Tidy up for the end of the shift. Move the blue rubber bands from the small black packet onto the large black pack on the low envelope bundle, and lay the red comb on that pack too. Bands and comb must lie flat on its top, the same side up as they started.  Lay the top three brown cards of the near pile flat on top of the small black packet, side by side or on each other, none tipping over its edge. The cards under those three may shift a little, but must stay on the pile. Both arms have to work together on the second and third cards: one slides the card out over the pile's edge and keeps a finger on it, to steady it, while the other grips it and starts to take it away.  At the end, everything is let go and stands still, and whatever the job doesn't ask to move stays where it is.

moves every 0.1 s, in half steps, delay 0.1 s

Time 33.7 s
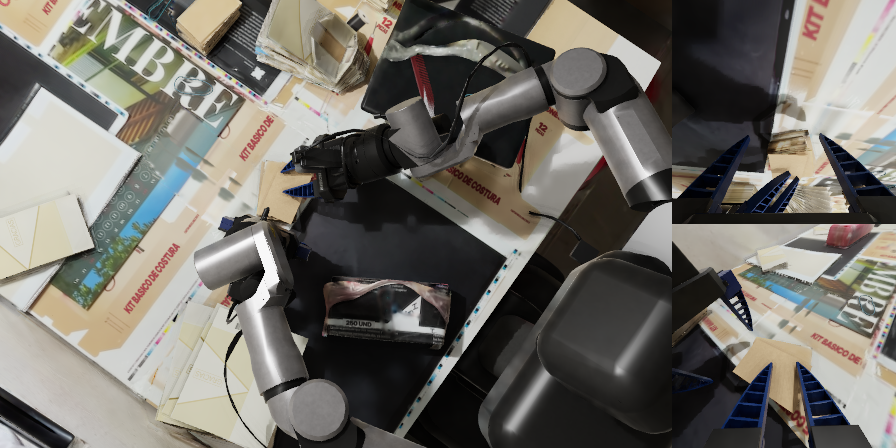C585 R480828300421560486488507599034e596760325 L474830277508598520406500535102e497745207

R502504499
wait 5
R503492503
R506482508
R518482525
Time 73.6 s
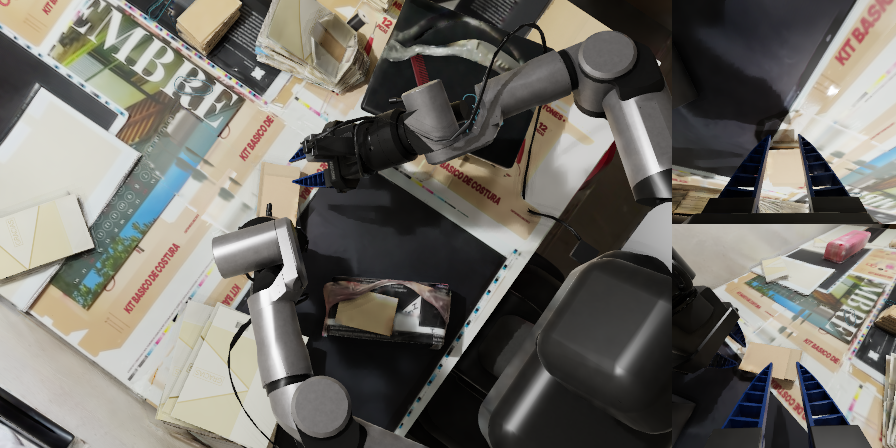C585 R485814303421560486485504599034e603755329 L476832275501599512400500509040e497744208

hold
L502500509
L502500517
L505500522
L502498523
L502498523
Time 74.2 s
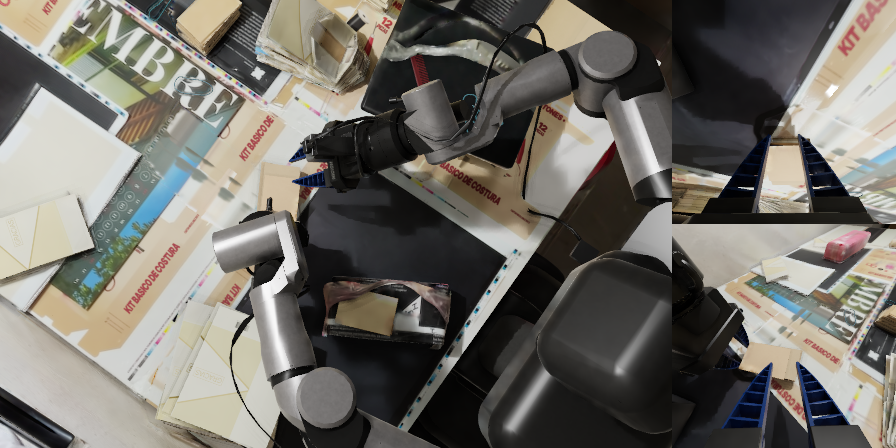C585 R485814303421560486485504599034e603755329 L476832278502599512400500509040e499745211

L503498521
L504498517
L502498515
L501498511
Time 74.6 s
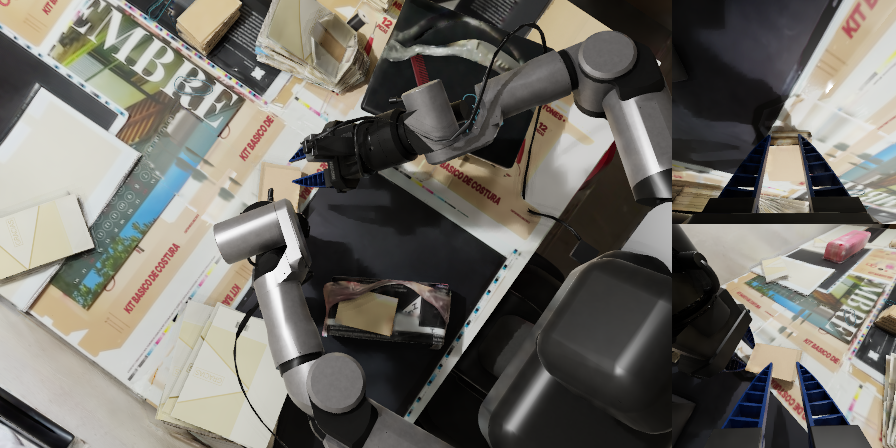C585 R485814303421560486485504599034e603755329 L476832281502599512400500509040e502746215

L500498508
L500492500
L502484494
L497472487
